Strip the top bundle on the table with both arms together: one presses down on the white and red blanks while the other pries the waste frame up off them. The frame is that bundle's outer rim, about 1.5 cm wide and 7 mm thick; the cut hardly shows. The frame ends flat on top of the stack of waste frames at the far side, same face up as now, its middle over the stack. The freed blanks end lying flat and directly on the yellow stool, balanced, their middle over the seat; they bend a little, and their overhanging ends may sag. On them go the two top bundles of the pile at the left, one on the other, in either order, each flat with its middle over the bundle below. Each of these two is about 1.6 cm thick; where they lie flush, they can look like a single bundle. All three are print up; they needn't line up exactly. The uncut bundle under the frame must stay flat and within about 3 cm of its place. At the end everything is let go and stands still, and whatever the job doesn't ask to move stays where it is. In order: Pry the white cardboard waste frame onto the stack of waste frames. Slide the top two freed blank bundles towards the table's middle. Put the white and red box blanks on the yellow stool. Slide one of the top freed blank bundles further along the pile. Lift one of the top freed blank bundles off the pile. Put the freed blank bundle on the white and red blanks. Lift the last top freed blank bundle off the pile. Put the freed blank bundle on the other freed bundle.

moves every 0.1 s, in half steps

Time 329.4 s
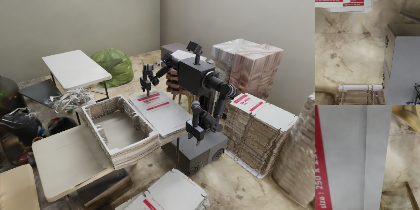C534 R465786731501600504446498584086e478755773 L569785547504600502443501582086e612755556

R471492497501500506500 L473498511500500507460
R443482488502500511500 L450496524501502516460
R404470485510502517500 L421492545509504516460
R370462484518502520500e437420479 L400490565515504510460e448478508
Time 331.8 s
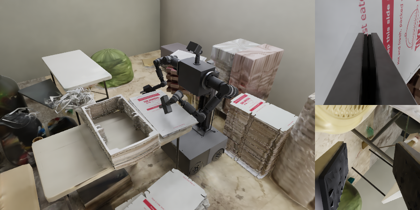C534 R447828801414549514449424460033e494733820 L507780655469571564472429565000e587757588

R618478494500454510500 L504506501e500492476
R620452473493450510500 L506504502e500488468
R612430453483452508500 L503504499
R606412437475454505500
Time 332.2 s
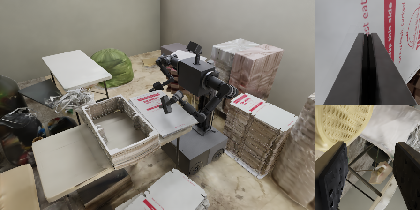C534 R473816793412543478472417451033e500732824 L507780655470571564471429565000e586756585

R598404431474456502500
R595404429472456498500
R596402430472456495500 Le499490477
R596400430471458492500 Le499490477
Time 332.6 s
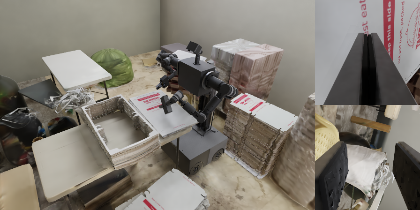C534 R495795778428536441485409462033e500724827 L508780655470571564471429565000e586755583

R593404435471460492500
R592408440470462491500
R571430457473474494500
R550454473481484496500
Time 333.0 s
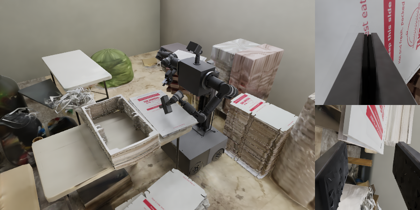C534 R512778769446526420487404477033e500720828 L508780655470571564471429565000e586754582

R523478484489494498500
R503494492
R498500496
R498500496
R498500496
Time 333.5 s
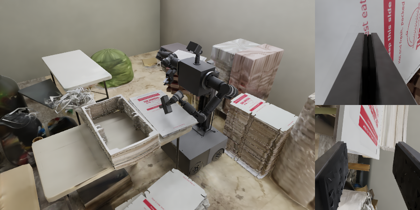C534 R515776768448525418487403479033e500721828 L508780655470571564471429565000e586754582

hold
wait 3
R500508493498506503500
R501516488494512505500
R502520487493516507500
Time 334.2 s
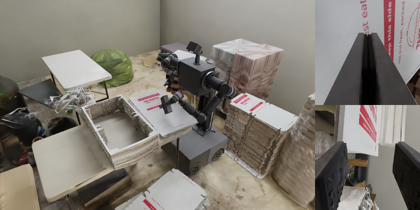C534 R514778766442521421488402483033e503727827 L508780655470571564471429565000e586754582

R501522484492518509500
R501524484492518509500
R501524484494516508500
R500522483494516508500
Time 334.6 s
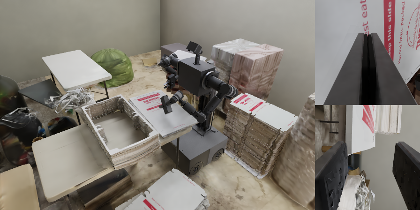C534 R514783763431512428494401489033e511740824 L508780655470571564471429565000e586754582

R498522482493518507500
R498522482494518508500
R496522481493518510500
R483516476495512507500
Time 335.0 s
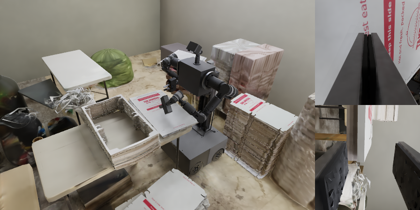C534 R513788758422505437499400494033e517750818 L508780655470571564471429565000e586754582

R470512470498508503500
R469506474
R475502480
R480500484
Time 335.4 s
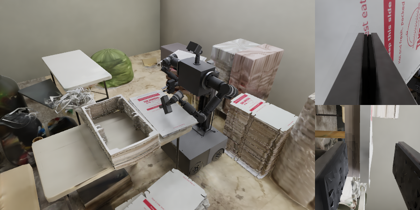C534 R508789753420503439500400495033e516752817 L508780655470571564471429565000e586754582

R480500486e494492505
R488500492500500500468e498494506
R498500499500500500468
R500500500500500500492
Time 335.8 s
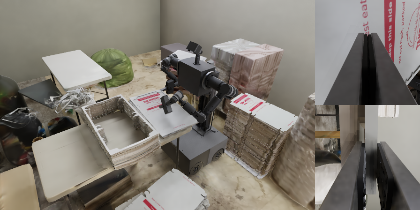C534 R505789752420503440499400497006e515751817 L508780655470571564471429565000e586754582

R500500500502500504495
R500500500502500504495
R500500500503500502495
hold
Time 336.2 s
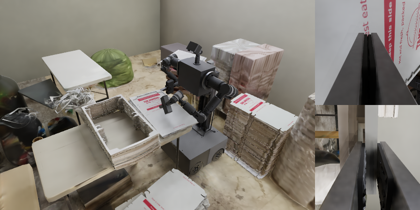C534 R505789752420502440500400497006e515751817 L508780655470571564471429565000e586754582

hold
hold
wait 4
R499502512
R499504523
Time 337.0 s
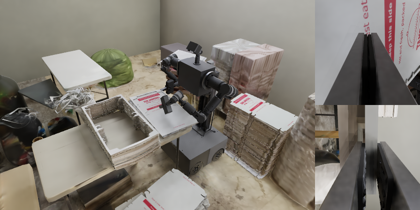C534 R505789753420502440500400497006e515751817 L508780655470571564471429565000e586754582

R499504540
R497504554
R497502561 L501516498
R496500565 L504534498
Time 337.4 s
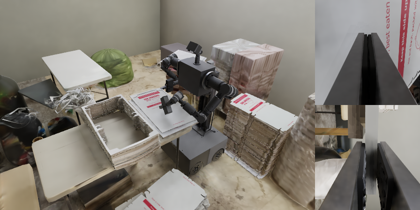C534 R505790764420502440500400497006e515748820 L508782655470571564471429565000e587755582

R496500565 L504534498
R496500565 L503528499
R497500554 L503518499
R499500543 L501512498
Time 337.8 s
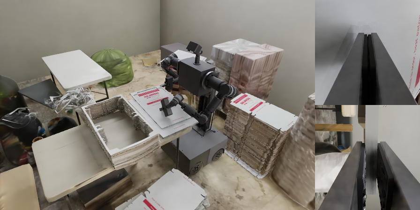C534 R504790777420502440500400497006e516744823 L508787655470571564471429565000e589757582

R499500523e511484512 L500510500
R498500506e509484511 L500510500
L502510501
L503510499
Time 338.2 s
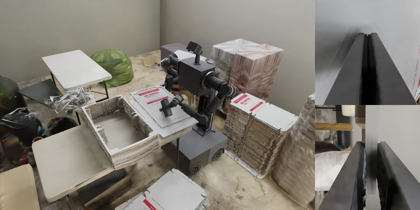C534 R504790779420502440500400496006e518742824 L508789655470570565471429564000e590758582

L501506498
hold
R500494500
R500490500 L501504498
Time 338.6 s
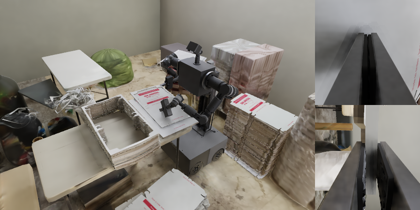C534 R504789779420502440500400496006e517742825 L508789655470570565471429564000e590758582

R500482500497500501494 L501504498
R500476500496500499494
R500466500492500497494e500474514
R502458501489500498495e500470517
